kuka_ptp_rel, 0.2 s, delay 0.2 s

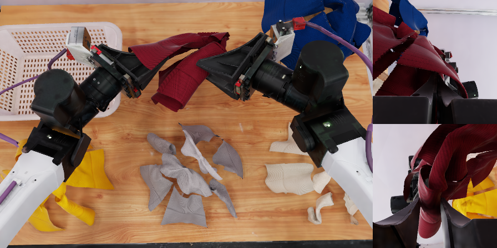R joints 18 92 71 8 -34 81, 407 -40 314, 60 78 -19, -9 -17 -98, 28. L joints -20 93 61 30 22 -89, 428 47 312, 74 -67 -2, 2 -1 100, 0. Camera 149 1 823, 28 0 -96, -2 -100 0

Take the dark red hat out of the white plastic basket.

R: PTP_REL {A1 -0.02, A2 0.02, A3 0.20, A4 -0.16, A5 -0.09, A6 -0.01}
R: GRIP(0.0)
L: PTP_REL {A1 0.05, A2 0.37, A3 2.89, A4 -2.40, A5 0.05, A6 -0.03}
